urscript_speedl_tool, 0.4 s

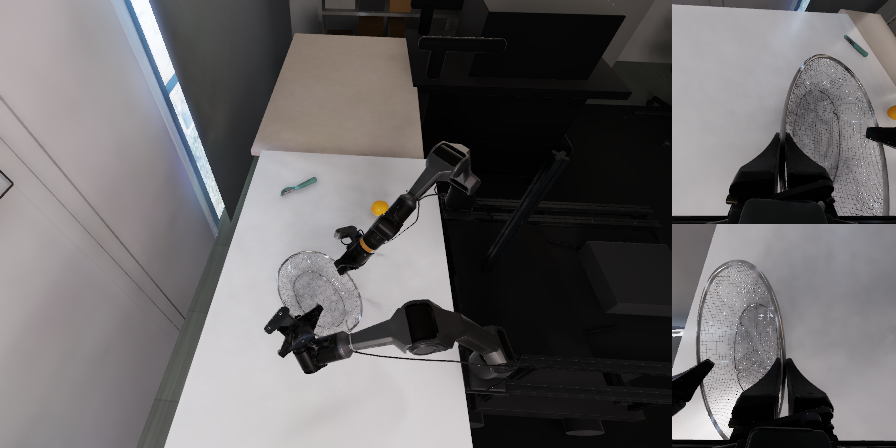R 24 941 562, -52 85 -10, 67 48 57, 7. L -106 944 397, -22 72 66, 64 -40 66, 6. Camera 1001, 0 78 62, 100 0 0

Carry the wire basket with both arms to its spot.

speedl(in_tool([0.012, -0.023, -0.041, 0.00, 0.00, 0.00]), a=5) # right
rq_move(254) # right
speedl(in_tool([0.029, 0.022, -0.033, -0.01, -0.01, 0.00]), a=5) # left
rq_move(254) # left
